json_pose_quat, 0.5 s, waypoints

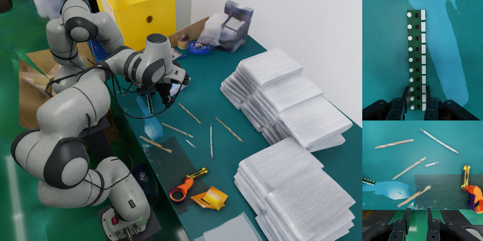R 321 -89 371, 5 0 -100, -2 -100 0, 29. L 375 294 15, 0 0 -100, -95 33 0, 28. Camera 28 -723 1190, 30 51 -81, 86 -51 0
{"right": {"position": [0.321, -0.089, 0.371], "rotation": [0.001, 1.000, -0.012, 0.027], "gripper": 0.029}, "left": {"position": [0.375, 0.294, 0.015], "rotation": [0.001, -0.580, 0.815, -0.002], "gripper": 0.028}}

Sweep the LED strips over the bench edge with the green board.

{"right": {"rotation": [0.001, 1.000, -0.012, 0.028]}, "left": {"position": [0.379, 0.290, 0.032], "rotation": [-0.007, -0.594, 0.805, -0.001], "gripper": 0.000}}
